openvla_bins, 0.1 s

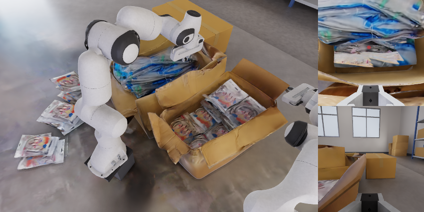R 771 -107 1238, -52 -54 66, 85 -41 33, 0. L 151 -271 1189, -4 57 82, 84 -43 34, 0. Camera 1257, 0 -62 -78

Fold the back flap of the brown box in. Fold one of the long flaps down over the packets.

128 128 128 128 128 128 0 127 137 140 125 128 125 0
